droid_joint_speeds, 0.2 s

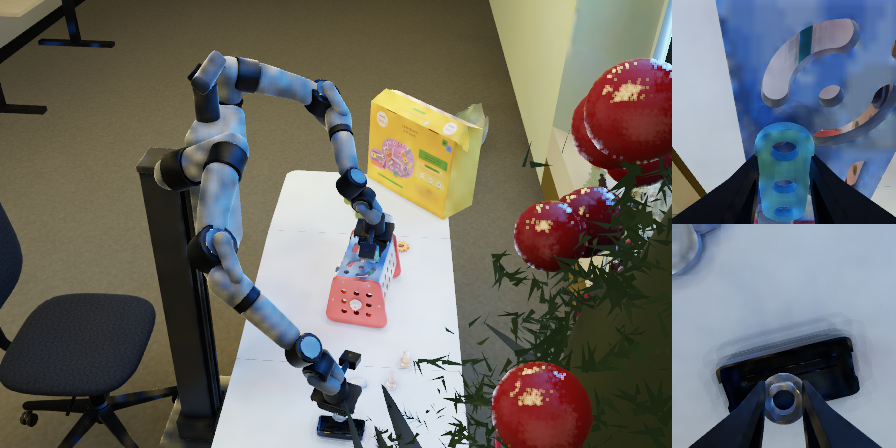R joints -27 70 -48 -72 6 -8 -50, 373 -440 67, 8 26 -96, 96 -27 0, 23. L joints -71 14 -88 -92 8 63 -55, 411 22 188, 2 15 -99, -99 11 0, 31. Camera 500 -1527 1342, -10 82 -56, 99 12 0

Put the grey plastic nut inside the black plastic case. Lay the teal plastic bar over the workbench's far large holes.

[0.00, 0.00, 0.00, 0.00, 0.00, 0.00, 0.00, 1.00, 0.00, 0.00, 0.00, 0.00, 0.00, 0.00, 0.00, 1.00]
